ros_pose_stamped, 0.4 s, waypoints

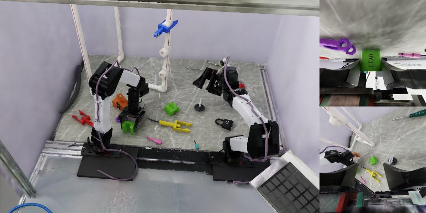R 273 -151 226, 77 54 -35, 27 -77 -58, 87. L 137 198 32, -38 8 -92, -20 -98 -1, 59. Camera -740 -45 1165, 67 7 -74, 9 -100 -1
right_pose: {position: {x: 0.2729, y: -0.1511, z: 0.2262}, orientation: {x: -0.822, y: 0.023, z: -0.457, w: 0.340}}
right_gripper: {position: 0.0870}
left_pose: {position: {x: 0.1367, y: 0.1976, z: 0.0315}, orientation: {x: -0.975, y: 0.097, z: 0.198, w: 0.024}}
left_gripper: {position: 0.0587}

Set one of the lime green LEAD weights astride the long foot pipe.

right_pose: {position: {x: 0.2729, y: -0.1510, z: 0.2264}, orientation: {x: -0.822, y: 0.023, z: -0.457, w: 0.340}}
left_pose: {position: {x: 0.1819, y: 0.1997, z: 0.1221}, orientation: {x: -0.986, y: 0.096, z: 0.134, w: 0.010}}
left_gripper: {position: 0.0170}
